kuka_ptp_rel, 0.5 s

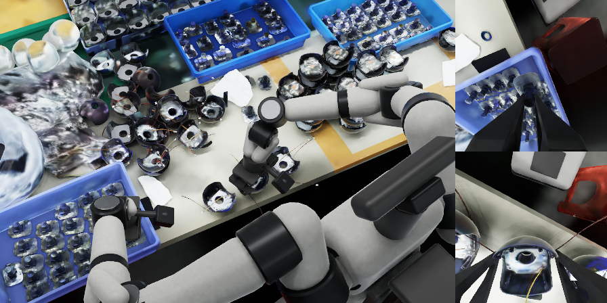R joints -40 31 -62 -91 -66 -53 -62, 369 -52 25, 0 0 -100, -27 96 0, 81. L joints -52 69 -68 -101 -23 -9 -60, 394 293 111, 1 0 -100, -82 57 -1, 15. Camera -141 409 1282, 42 -31 -85, -59 -80 0

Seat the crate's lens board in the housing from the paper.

R: PTP_REL {A1 -3.23, A2 2.20, A3 -0.70, A4 -3.67, A5 5.94, A6 0.51, A7 -3.29}
L: GRIP(4.6)
